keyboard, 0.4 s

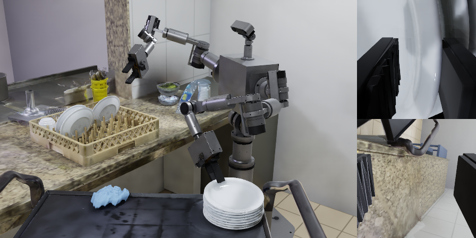R -236 458 1836, -36 39 -85, -16 -92 -36, 51. L 141 700 1284, 38 72 -58, -38 70 61, 23. Camera 844, 0 34 94, 100 0 0

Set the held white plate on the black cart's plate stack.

L> a8 r5 w14 k1 l1 z40
